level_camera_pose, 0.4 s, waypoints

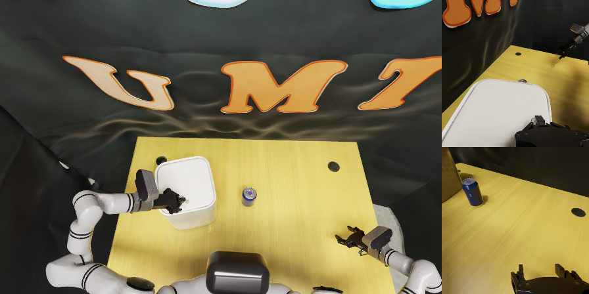R 495 1100 207, -32 78 54, 86 0 51, 64. L -149 885 283, 67 70 26, 37 -1 -93, 0. Camera 1216, -1 87 49, 100 1 0
R624775302468578554586500551064 L463721321567570526537499407000

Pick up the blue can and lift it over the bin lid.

R590779314446561558575503567064 L459711319567569526537500407000
